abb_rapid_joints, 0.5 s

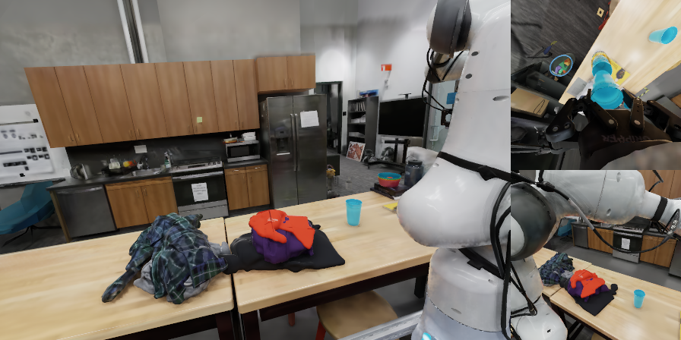R joints -12 -4 -45 -108 -2 120 4, 329 -510 426, 12 -18 -98, 86 50 1, 73. Camera -208 434 566, 94 -23 -26, -26 -96 -9
MoveAbsJ [-11.7,-3.6,-44.9,-108.5,-1.9,119.6,3.6], vmax, fine, tool0;
g_MoveTo 73.0;

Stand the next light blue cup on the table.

MoveAbsJ [-11.7,-5.5,-43.8,-107.5,-4.7,116.7,7.2], vmax, fine, tool0;
g_MoveTo 33.4;
